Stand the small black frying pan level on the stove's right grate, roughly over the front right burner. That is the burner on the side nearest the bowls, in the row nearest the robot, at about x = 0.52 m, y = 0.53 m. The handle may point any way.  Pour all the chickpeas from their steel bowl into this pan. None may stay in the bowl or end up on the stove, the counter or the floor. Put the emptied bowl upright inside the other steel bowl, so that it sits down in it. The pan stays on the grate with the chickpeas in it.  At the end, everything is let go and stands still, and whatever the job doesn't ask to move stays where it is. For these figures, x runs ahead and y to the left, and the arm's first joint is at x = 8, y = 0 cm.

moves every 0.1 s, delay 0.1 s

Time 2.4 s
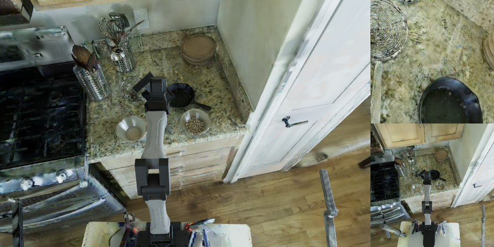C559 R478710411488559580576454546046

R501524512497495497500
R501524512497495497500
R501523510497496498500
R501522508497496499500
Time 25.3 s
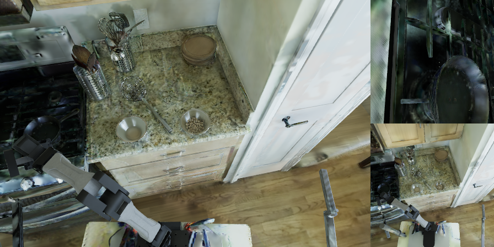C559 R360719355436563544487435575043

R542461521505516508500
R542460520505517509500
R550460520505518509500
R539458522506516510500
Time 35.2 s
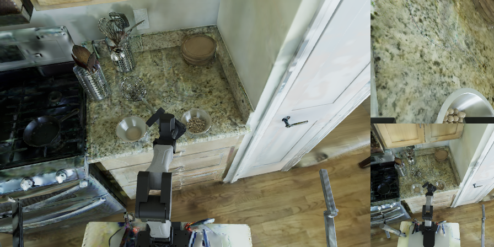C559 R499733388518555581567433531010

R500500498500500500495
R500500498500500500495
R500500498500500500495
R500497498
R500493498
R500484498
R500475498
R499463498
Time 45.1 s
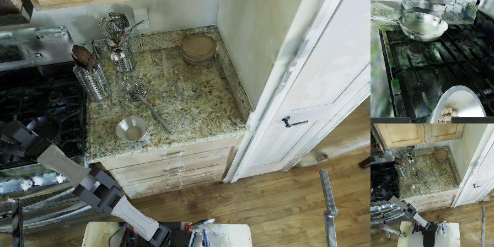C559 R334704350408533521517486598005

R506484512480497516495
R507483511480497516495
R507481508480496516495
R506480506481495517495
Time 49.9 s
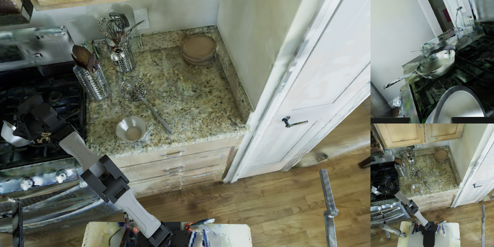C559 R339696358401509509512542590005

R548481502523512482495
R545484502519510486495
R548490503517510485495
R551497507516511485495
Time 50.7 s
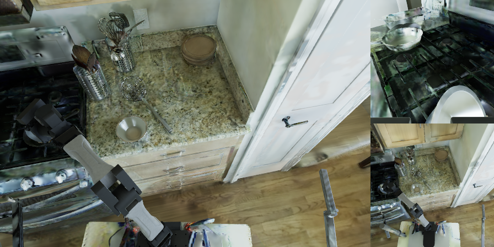C559 R359696359409530529533509594005

R554493505516510486495
R556493507517511485495
R552496506515510485495
R554497508515511484495
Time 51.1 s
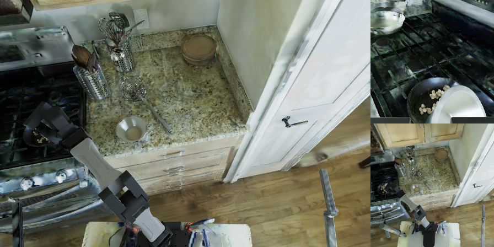C559 R371696361416536540540493591005

R556498508516511484495
R554500507515510485495
R557500507515510484495
R557498509515510484495
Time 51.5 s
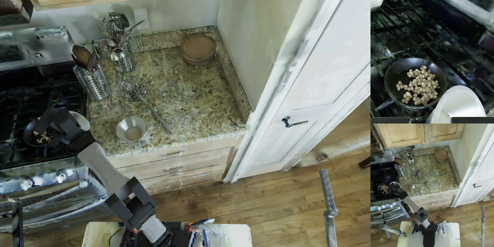C559 R384698363424541551546478586005

R554497508515510484495
R555498507514510484495
R557501507513511483495
R554501506512510484495
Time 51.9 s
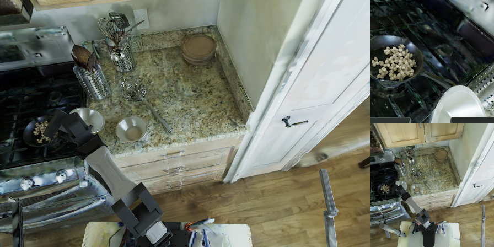C559 R396701366434545561549464579005

R555502507511511483495
R556503506510512482495
R551502504509511484495
R552505504508512483495
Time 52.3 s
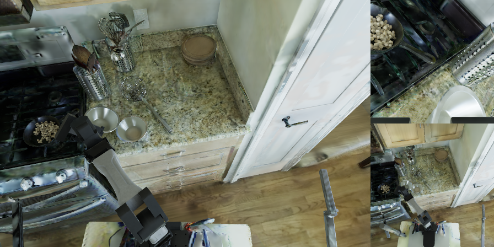C559 R409705369447548570550452572005

R554507504508513482495
R549506503507512484495
R545512502507510486495
R539515502507509488495
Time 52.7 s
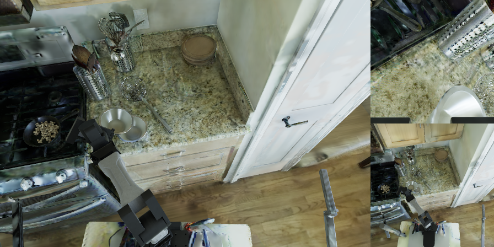C559 R421711370461553575550444566005

R531510502507507491495
R521507503508505494495
R513502505509503497495
R510503505508502498495
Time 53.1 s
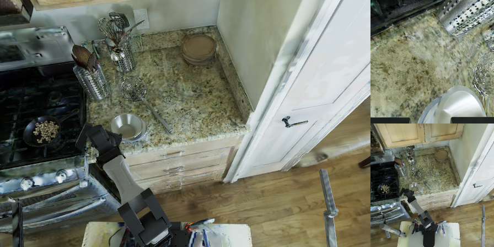C559 R428720370470556577549440563005

R509500504507502498495
R508500504507501498495
R508502504506501497495
R509504503505501497495
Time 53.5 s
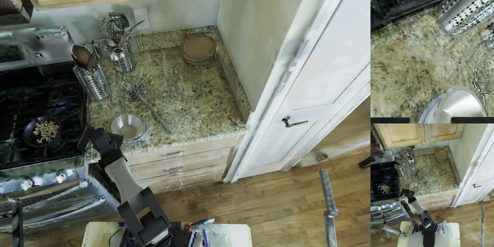C559 R428722370469554579549438561005

R508505503504501497495
R508505502504501496495
R508507502503501496495
R508509502503501496495
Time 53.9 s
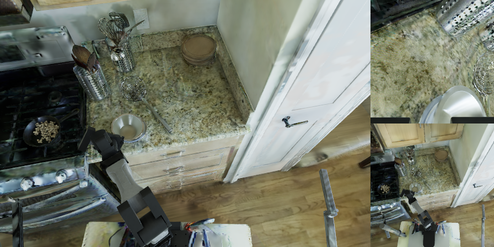C559 R428724371469552580550438560005

R508510502502501496495
R508508501502501496495
R508505501502501496495
R507503501502501496495
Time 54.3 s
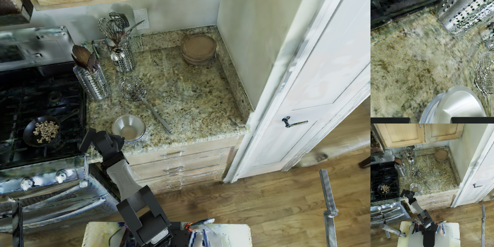C559 R428725371469552580550437560005

R508503501502501496495
R508503501502501496495
R507502501501501496495
R506500501501501497495
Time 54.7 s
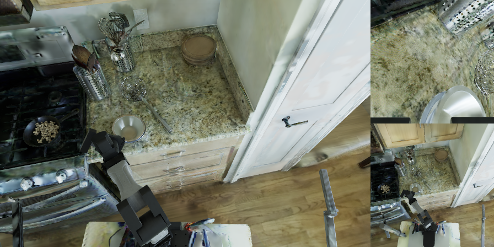C559 R429726371470552580549436560005

R504499501
R502499500
hold
hold
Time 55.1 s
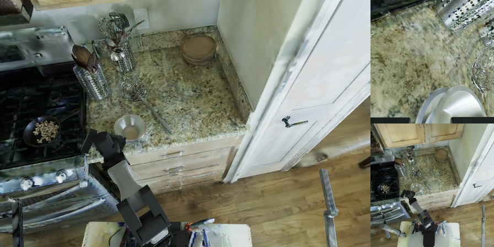C559 R430726371472552581548435559005

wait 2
R499499500500500500514
R499499500500500500507
R499499500500500500507
R499499499500500501493
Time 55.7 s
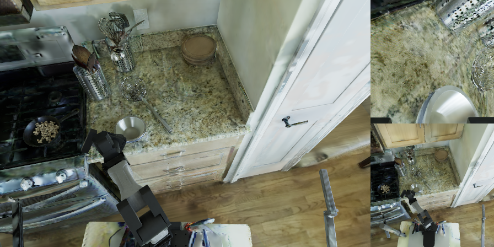C559 R430726371472552581548434558012

R499500499500500501505
hold
hold
hold
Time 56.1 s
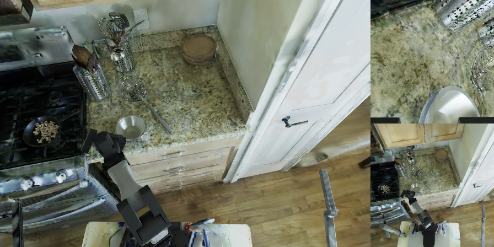C559 R430726371472551581548434558012

hold
R500499499500500500508
R500497499500500500507
R500495499500500500514
R500493499500500500508
R500491498500500500516
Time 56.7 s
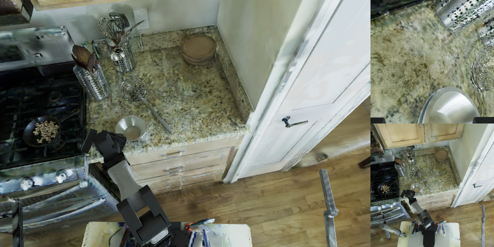C559 R430726371472551581548434558027

R499488497500500500509
R497482494499501500508
R495475490
R490462483
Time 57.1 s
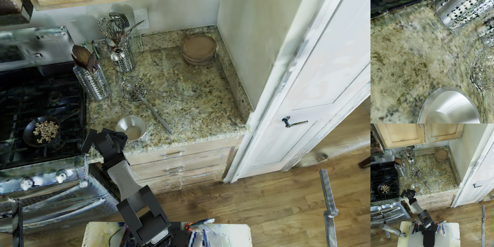C559 R430726371473552581548434558041

R487453477
R486446471
R487444467
R492455468496502499500
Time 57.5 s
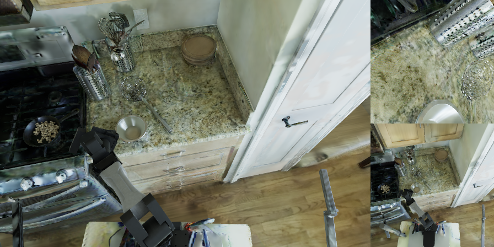C559 R424712366470548582548433557041

R496465470495503498500
R504484478494503497500
R508496485494503496500
R510501489495503497500
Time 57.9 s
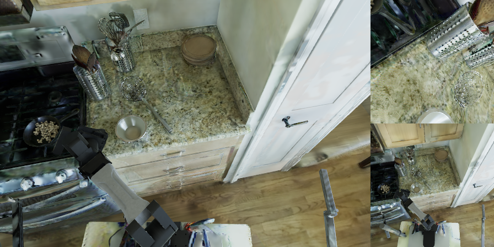C559 R419700360469548582549434557041

R508499491496502498500
R506496493
R505495493
R504494494
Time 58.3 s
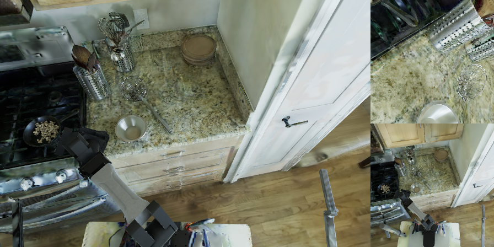C559 R421702359472551581548434558041

R502493496
R501495498
hold
hold
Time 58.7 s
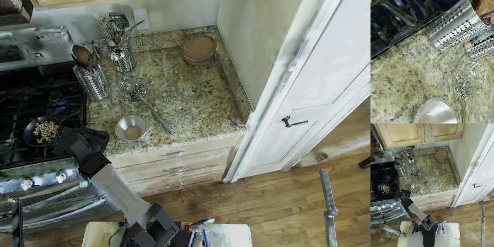C559 R422700358472551581549435558041

R499502500
hold
hold
hold
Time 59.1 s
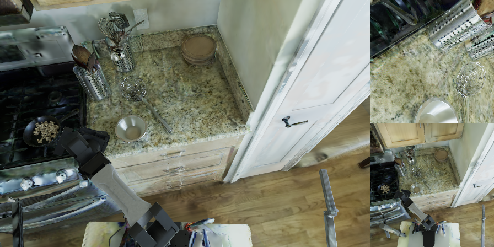C559 R422700357472552581549435558041

hold
hold
hold
hold
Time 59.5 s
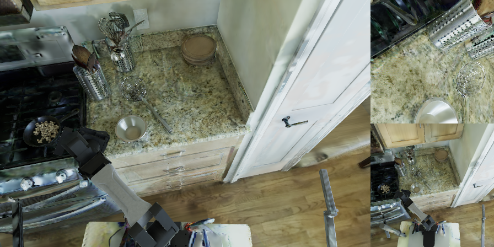C559 R422700357472552581549435558041

hold
hold
hold
hold
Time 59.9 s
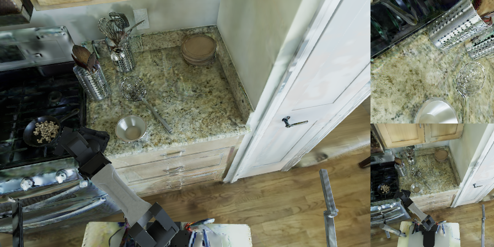C559 R422700357472552581549435558041

hold
hold
hold
hold
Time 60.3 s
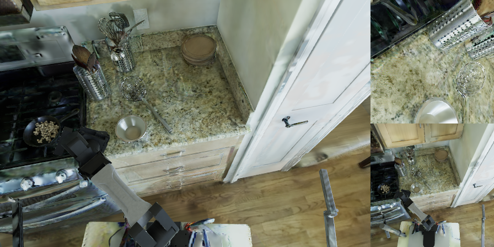C559 R422700357472552581549435558041

done
